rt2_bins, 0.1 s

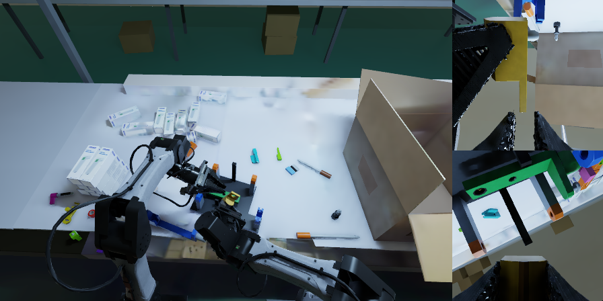R 281 12 164, 87 6 -49, 19 87 45, 30. L 307 26 229, -20 -89 -42, 98 -21 -2, 17. Camera -53 -8 872, 62 3 -78, 4 -100 -1

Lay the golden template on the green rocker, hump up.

0 128 128 128 128 128 128 255 129 130 129 128 128 129 209
